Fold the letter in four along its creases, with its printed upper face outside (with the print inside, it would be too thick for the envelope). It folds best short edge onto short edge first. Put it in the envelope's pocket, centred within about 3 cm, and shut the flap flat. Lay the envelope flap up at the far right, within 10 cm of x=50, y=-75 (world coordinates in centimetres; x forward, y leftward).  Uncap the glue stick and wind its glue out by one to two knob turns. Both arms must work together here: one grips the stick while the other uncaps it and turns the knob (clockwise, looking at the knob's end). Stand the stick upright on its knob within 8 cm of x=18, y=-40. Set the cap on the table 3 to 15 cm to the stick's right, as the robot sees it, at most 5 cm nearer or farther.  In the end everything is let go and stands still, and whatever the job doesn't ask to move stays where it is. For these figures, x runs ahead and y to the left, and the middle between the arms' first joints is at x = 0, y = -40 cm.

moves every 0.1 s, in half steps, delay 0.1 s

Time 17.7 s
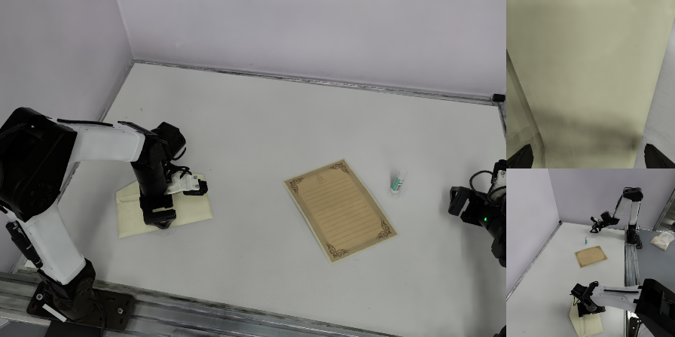C553 R625704382510552585403484521092 L443713377500600500522500402091

L502508496
L502510498
L504512498
L504512500
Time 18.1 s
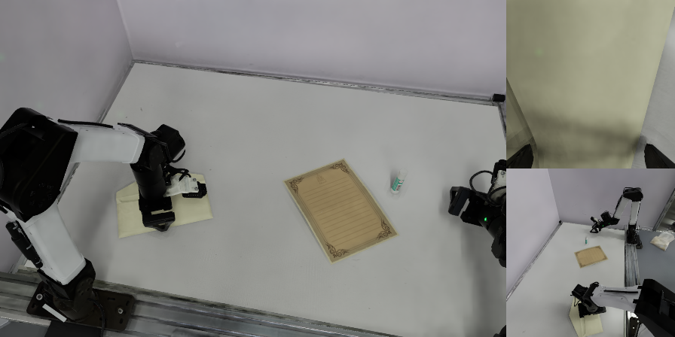C553 R625704382510552585403484521092 L443715375499600499522500402091

L506510502
L504508500
L504508500
L504508498
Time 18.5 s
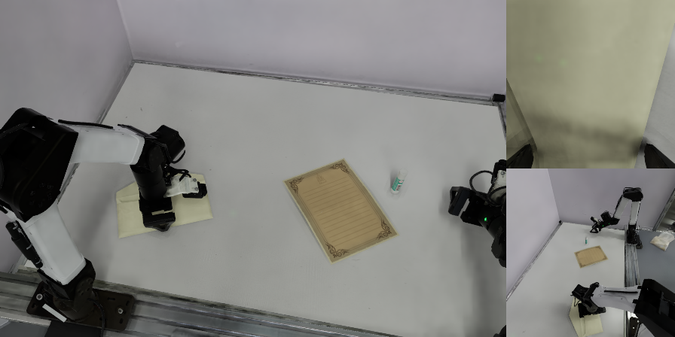C553 R625704382510552585403484521092 L443715376500600500522500402091

L502506498
L502506498
L502504498
L502504498
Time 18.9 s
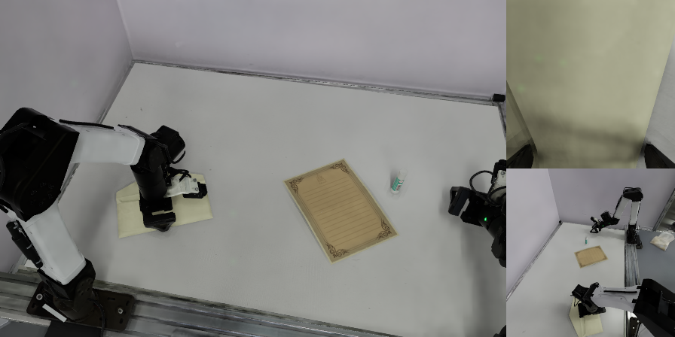C553 R625704382510552585403484521092 L443715376500600501522501403091

L502504498
L502504498
L502504498
L502502498498500500483
L502504498498500500483
